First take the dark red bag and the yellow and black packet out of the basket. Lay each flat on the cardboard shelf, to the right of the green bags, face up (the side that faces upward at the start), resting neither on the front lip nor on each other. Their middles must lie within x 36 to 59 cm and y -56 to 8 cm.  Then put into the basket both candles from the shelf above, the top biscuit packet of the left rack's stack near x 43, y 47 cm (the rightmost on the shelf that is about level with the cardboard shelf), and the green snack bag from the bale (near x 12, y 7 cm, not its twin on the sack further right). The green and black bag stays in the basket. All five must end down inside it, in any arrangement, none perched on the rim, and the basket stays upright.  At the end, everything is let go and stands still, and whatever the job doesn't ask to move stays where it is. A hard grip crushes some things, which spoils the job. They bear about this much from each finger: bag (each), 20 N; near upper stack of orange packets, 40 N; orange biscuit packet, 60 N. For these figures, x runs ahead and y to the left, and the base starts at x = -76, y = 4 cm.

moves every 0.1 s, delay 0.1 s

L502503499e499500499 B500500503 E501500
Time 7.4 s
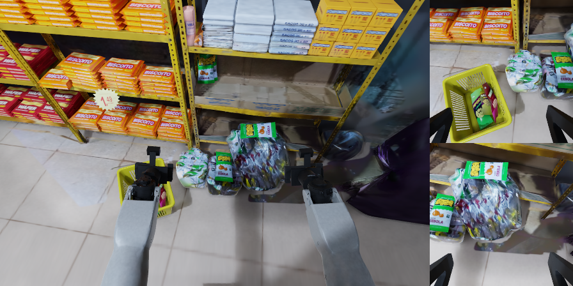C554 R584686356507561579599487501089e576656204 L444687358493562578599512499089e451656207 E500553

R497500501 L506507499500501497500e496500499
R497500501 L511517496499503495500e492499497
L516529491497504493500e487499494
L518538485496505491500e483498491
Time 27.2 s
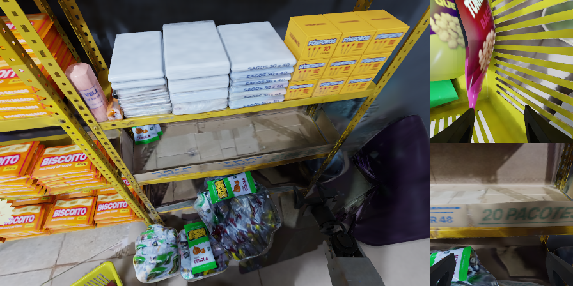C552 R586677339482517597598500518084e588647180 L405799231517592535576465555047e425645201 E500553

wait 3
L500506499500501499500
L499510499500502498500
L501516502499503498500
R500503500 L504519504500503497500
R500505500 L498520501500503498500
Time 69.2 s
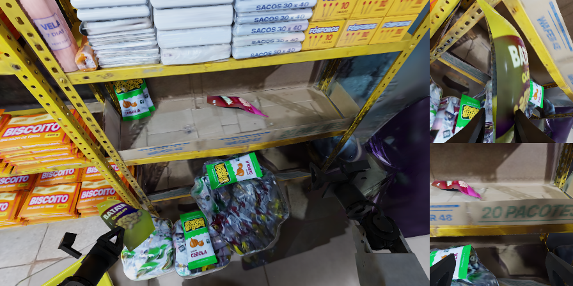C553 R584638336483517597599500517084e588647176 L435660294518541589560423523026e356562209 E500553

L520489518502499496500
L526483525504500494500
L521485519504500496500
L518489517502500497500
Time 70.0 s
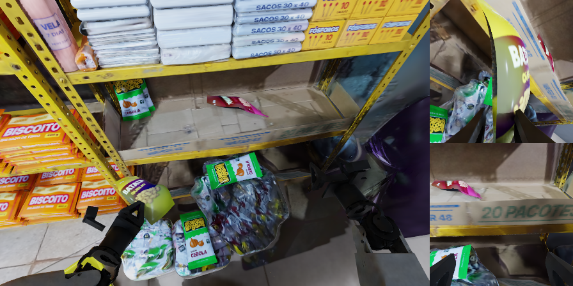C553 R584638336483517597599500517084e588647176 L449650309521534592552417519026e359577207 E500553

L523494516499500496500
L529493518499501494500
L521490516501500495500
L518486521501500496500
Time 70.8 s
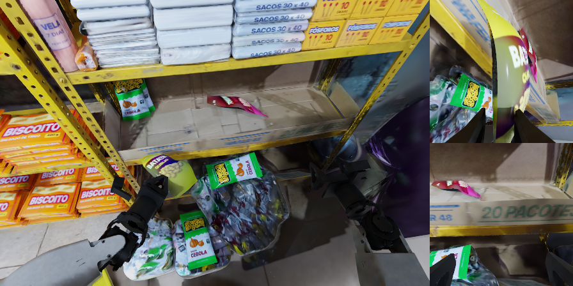C553 R584638336483517597599500517084e588647176 L466641325526534590544413521026e368600209 E500553

L521495522497501496500
L525489529497501495500
L519487522500501495500
L517489522499501496500
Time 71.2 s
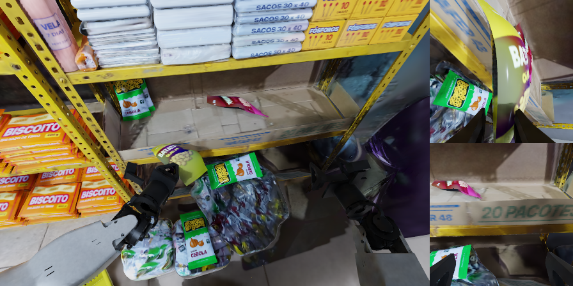C553 R584638336483517597599500517084e588647176 L473638333528536589540411524026e375610214 E500553

L518493525497501496500
L521490532497501495500
L518487524500501495500e523525516
L514491524498500496500e523524515
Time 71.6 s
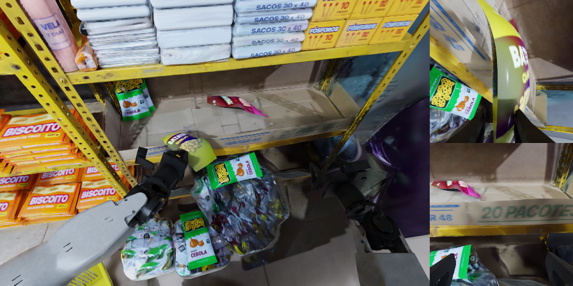C553 R584638336483517597599500517084e588647176 L479635343532538587536411526026e382618222 E500553

L514497527496500496500
L517496533496501496500
L512490526499500497500
L505491528498499497500e522517517
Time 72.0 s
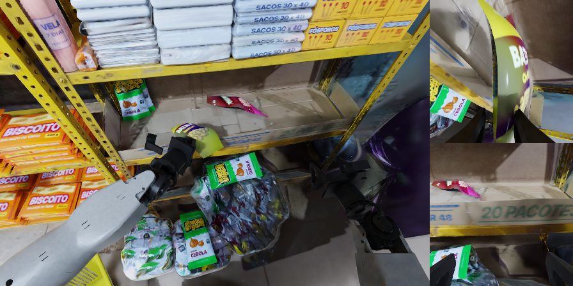C553 R584638336483517597599500517084e588647176 L484633353533541585532411531026e391625229 E500553

L502496531496500497500e526518518
L501500538495499497500
L504498525497500498500
L495496525498499499500
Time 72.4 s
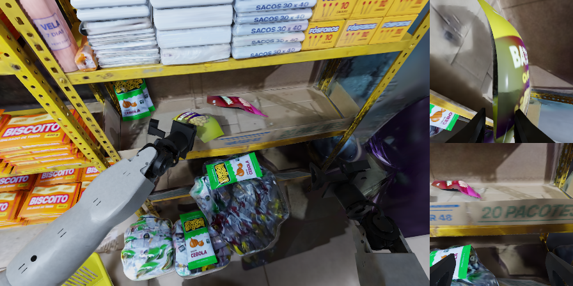C553 R584638336483517597599500517084e588647176 L484632365534545583530412536026e399630237 E500553

L487499528498499499500e515508513
L480505534496497500500e518509514
L490504523498498500500
L494505519498500500500
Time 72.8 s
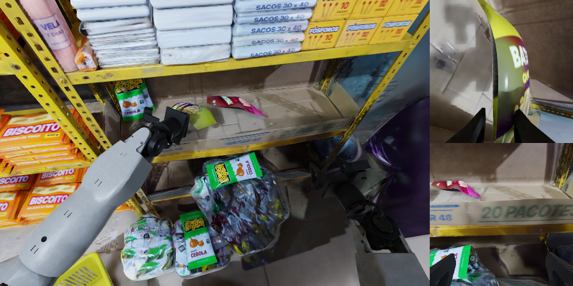C553 R584638336483517597599500517084e588647176 L478632376531548582528413541026e403631243 E500553

L486504524497499500500
L477507532496497501500e513503517
L485500522e513506511
L493506519499499499500
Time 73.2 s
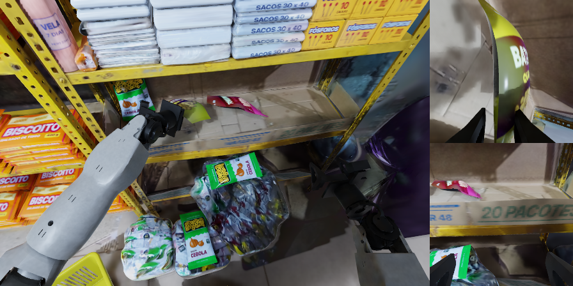C553 R584638336483517597599500517084e588647176 L471634385529552580529415545026e406631248 E500553

L494516521498500500500
L491517520
L494514517499499500500e514506508
L498514516e518509507
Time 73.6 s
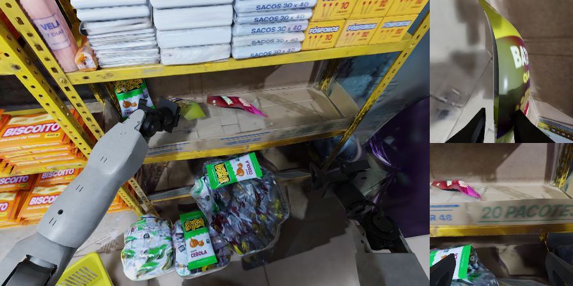C553 R584638336483517597599500517084e588647176 L468639392527555579529417548026e410631251 E500553

L504520513
L506524508
L504513504
L503511504
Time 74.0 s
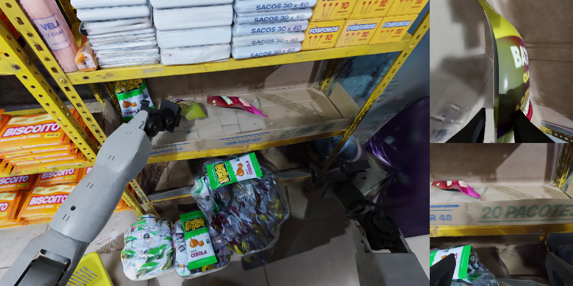C553 R584638336483517597599500517084e588647176 L468646396528555579528417548026e415633253 E500553

L503510505e512507501
L504511505e514508501
L505509502
L505509501
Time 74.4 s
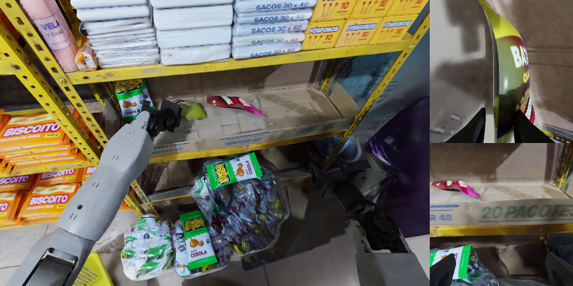C553 R584638336483517597599500517084e588647176 L468648398528554579528417547026e418635253 E500553

L503509502
L502509503
L503509503
L504509503
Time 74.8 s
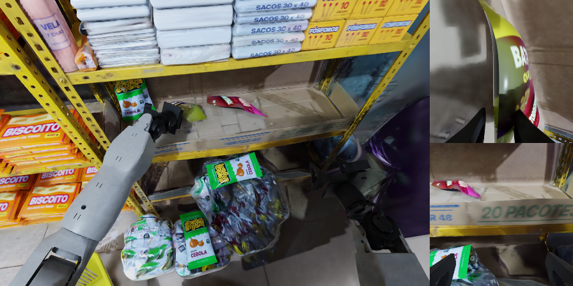C553 R584638336483517597599500517084e588647176 L468651399528555579528417548026e419635253 E500553

L504506502e509505501
L503502501e508505500
L503501500
L503503499
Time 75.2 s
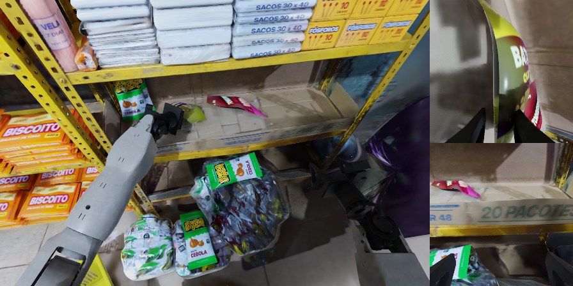C553 R584638336483517597599500517084e588647176 L469653399528554579528417547026e421636254 E500553

L502502500
L501502500
L501502499
L501502500
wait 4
L500501500499499500514
L500501500499499500513
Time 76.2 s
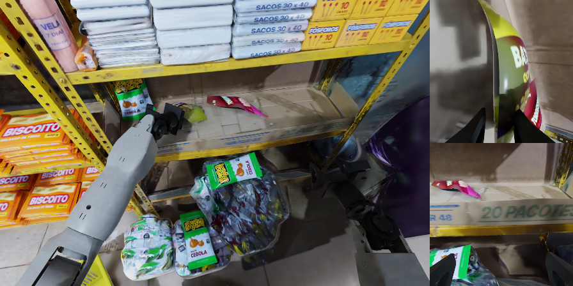C553 R584638336483517597599500517084e588647176 L469653399528555579528417547028e421636254 E500553

L501501500500500500508
L500502500
L499502500
hold
